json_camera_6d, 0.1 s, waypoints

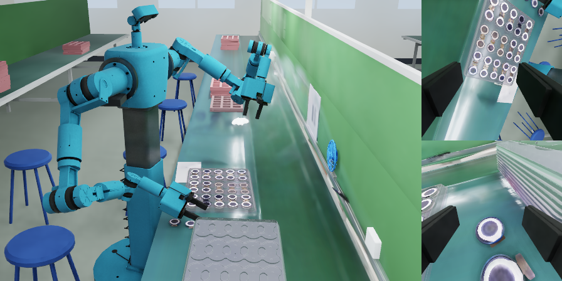R -37 277 1698, 89 45 -4, -28 47 -84, 69. L 185 -118 2002, -25 97 4, -90 -22 -39, 58. Camera 900, 0 -94 -34
{"right": {"position": [-0.037, 0.277, 1.698], "rotation": [0.359, -0.756, -0.547, -0.277, 0.473, -0.836], "gripper": 0.069}, "left": {"position": [0.185, -0.118, 2.002], "rotation": [0.368, 0.129, -0.921, -0.895, -0.218, -0.388], "gripper": 0.058}}

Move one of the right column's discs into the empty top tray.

{"right": {"position": [0.003, 0.274, 1.707], "rotation": [0.378, -0.691, -0.616, -0.366, 0.500, -0.785], "gripper": 0.067}, "left": {"position": [0.183, -0.114, 1.999], "rotation": [0.361, 0.126, -0.924, -0.898, -0.222, -0.381], "gripper": 0.058}}
